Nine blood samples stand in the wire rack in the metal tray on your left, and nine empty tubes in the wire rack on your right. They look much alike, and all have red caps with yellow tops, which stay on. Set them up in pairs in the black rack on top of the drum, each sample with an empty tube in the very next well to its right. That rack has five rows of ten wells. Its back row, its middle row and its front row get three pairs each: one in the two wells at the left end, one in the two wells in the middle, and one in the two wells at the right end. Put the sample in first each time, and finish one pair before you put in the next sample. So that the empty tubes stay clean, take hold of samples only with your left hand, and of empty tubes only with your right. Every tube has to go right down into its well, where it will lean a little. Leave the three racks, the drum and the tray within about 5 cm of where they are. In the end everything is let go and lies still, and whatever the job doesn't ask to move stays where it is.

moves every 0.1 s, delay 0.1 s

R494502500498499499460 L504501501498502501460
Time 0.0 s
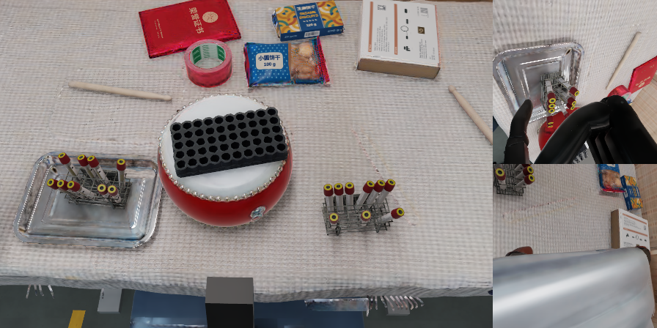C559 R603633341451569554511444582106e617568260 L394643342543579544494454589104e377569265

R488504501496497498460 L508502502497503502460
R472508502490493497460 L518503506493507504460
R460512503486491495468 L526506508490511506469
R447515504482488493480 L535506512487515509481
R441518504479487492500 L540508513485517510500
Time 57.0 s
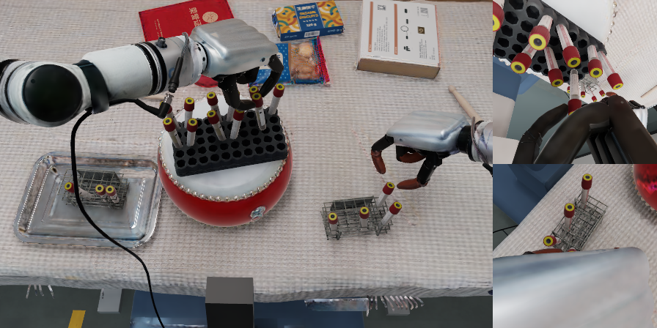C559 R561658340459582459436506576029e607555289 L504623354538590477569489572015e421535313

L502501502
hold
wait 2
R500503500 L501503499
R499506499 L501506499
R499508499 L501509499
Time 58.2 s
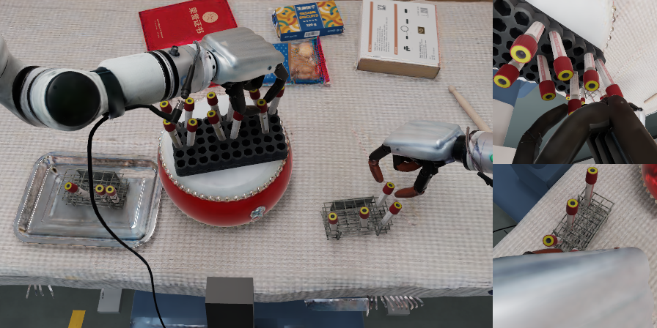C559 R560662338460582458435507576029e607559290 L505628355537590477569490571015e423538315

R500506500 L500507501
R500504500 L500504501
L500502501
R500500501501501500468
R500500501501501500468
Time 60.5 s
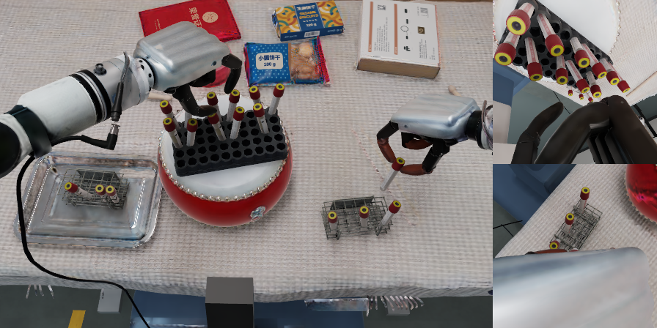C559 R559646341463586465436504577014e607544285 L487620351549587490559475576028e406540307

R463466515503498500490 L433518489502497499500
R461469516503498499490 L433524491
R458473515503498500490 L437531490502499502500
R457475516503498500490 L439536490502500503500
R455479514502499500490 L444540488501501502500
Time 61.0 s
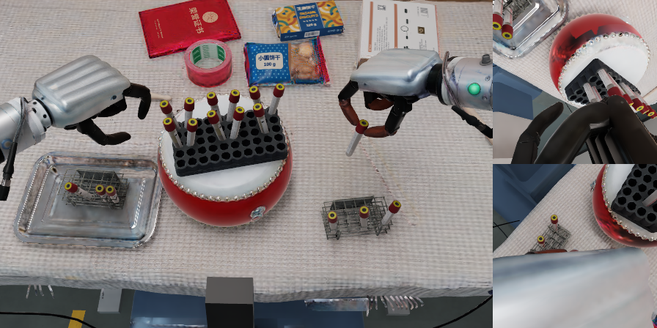C559 R541630348465588469434500575014e602536287 L455630345551586495557471577028e388546292

R453481514503498500490 L446542489501502503500
R455487510501499502490 L450543489500502503500
R458492507500500503490 L452543490500502503500
R465496507 L461536491500502502500
R471497507500500502490 L469530493501502502500
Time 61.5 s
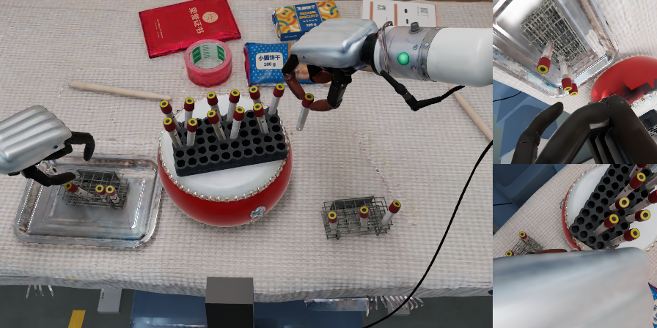C559 R520623354466590473432496573014e595535295 L429650340547588494560473575028e383561287

R482501503 L481520496
R488502502 L488513497
R495502501 L496505498
R497501499 L498502499
R499500499
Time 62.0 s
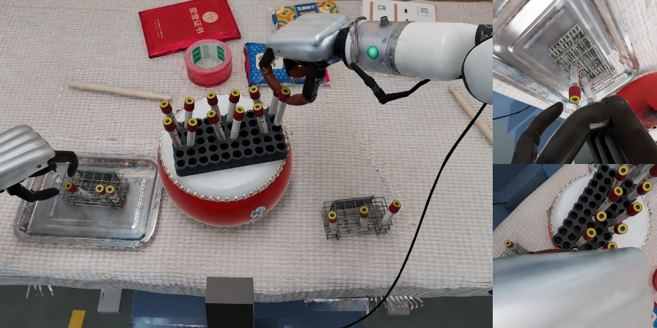C559 R514623356465590473432496573014e588533300 L421658338546589494562473574028e383570285

hold
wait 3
R499503499500499498490 L501503500499501500500
R499506499500499496490 L502506501
R499510499 L503508502
R498510499 L502508502
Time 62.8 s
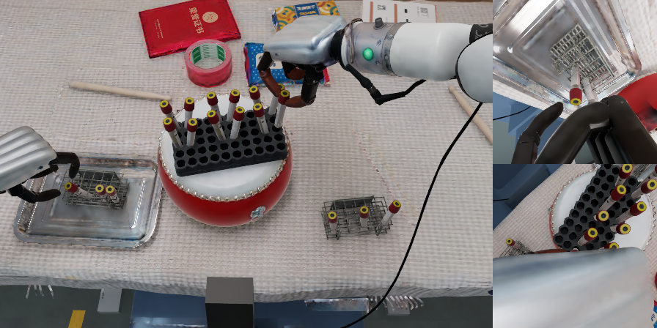C559 R513625356468591473431498572014e587532301 L422659338546589493562474574028e383571285

R499509499 L502506502
R500507500 L501505502
R500507501 L501505502
R500508500 L501505503
R501508500 L501505503
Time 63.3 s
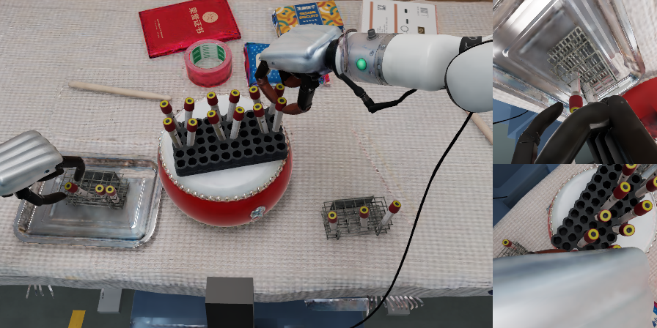C559 R512628356468591472431498572014e585534303 L423663339546589493563474574029e384574286

R500505500 L500503502
R501503500 L500502501
L499501501500499500468
L500500502500499500468
L500500502500500501489
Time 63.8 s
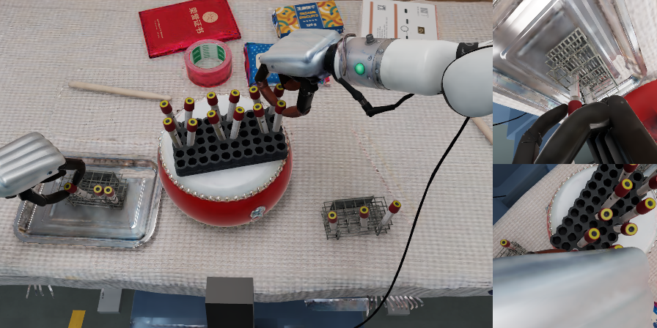C559 R512630356468591472431498572014e585535304 L423664339546589493562474574015e385576286

L499499501501500501489
L499499501501500500489
hold
hold
hold
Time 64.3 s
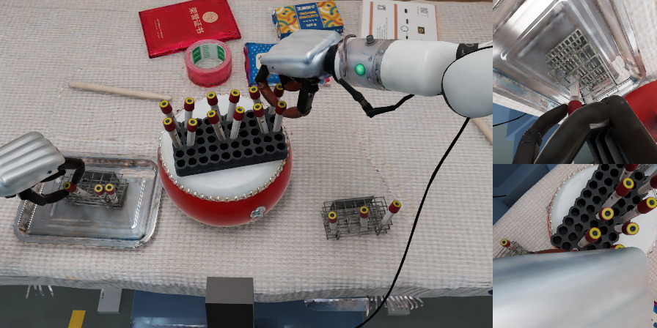C559 R513630356469591472431498572014e585535304 L423664339546589493562474574015e384575286

hold
R500500500500500500525 L500494500499500502490
R500499500500500500525 L499488500498500503490
R499496499502501503517 L496478501
R498492498504502505506 L493473500
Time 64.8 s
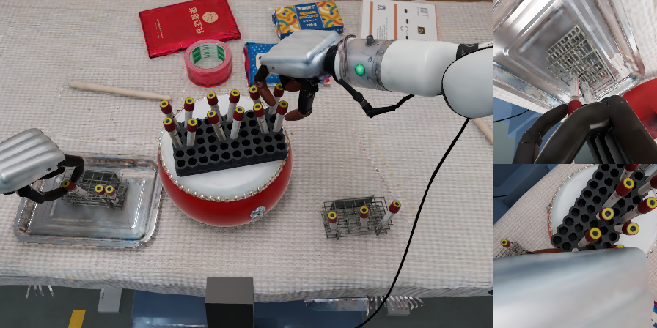C559 R512630355468591473431497572028e586535304 L423660339544589492563476574015e384570286

R501486494507504510500 L494467498
R505481491510506514500 L496464497500501501490
R521491486509506512500 L512460498499503502490
R533501482508505510500 L527457499498504503490
R546520476502503504500 L543459500498506504490
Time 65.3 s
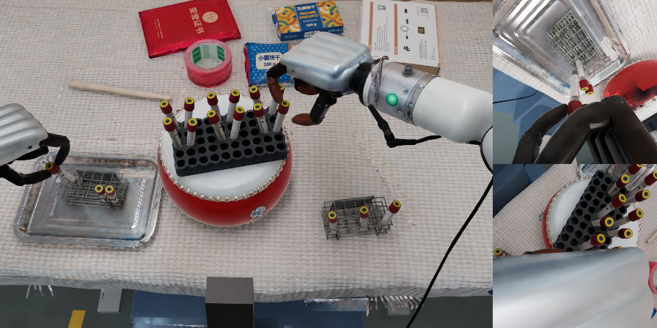C559 R517625350451586487439476575029e595541299 L425643338542590490565478573015e384552287

R551531474498501500500 L549463501498507505490
R555538475495500495500 L556468500498508504490
R554541476493499492500 L558471501498509504490
R551541478492498490500 L558478500497509504490
R550542478491498488500 L557482501498509504490
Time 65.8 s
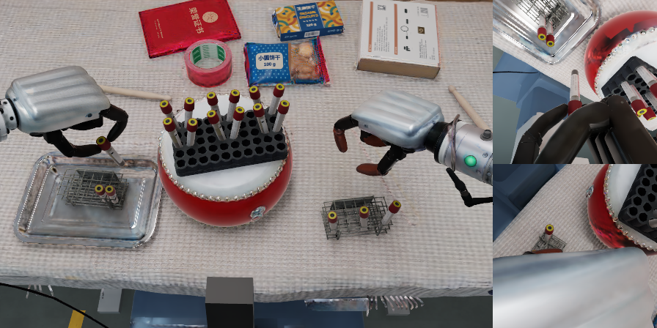C559 R543642338453587482439484578029e606548289 L451627338533592481575486564015e393531290

R542536481491498490500 L548490501498508503490
R534530484492498492500 L540495501498507502490
R522520490495498494500 L526500500498505502490
R513513494497498496500 L518501499499503501490
R505505498 L508502500
